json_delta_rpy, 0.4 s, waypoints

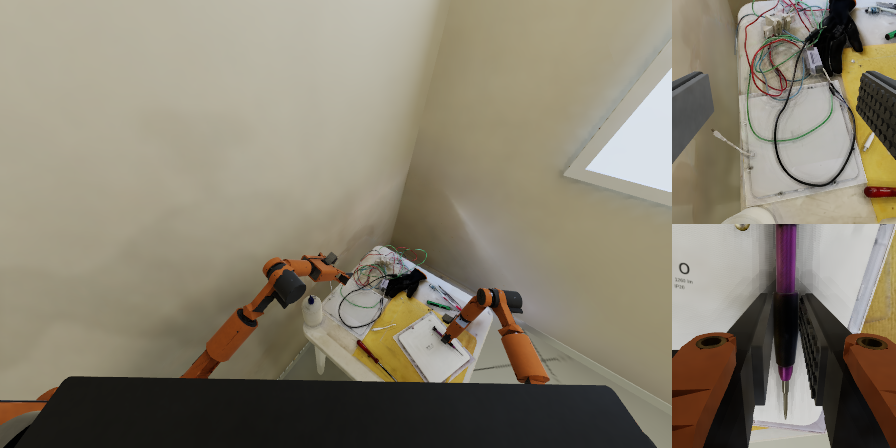R 388 -422 31, 0 1 -100, 63 -77 -1, 14. L 520 -15 304, 50 -50 -71, -71 -70 0, 73. Base. Camera 56 -2 974, 72 1 -70, 2 -100 -1

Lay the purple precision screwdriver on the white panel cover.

{"right": {"position": {"x": 0.0, "y": 0.0, "z": -0.1}, "rotation": {"roll": 0.0, "pitch": 0.0, "yaw": -0.4}, "grip": 0.37}, "base": {"forward": -0.1, "left": 0.0, "turn_left": 0.0}}
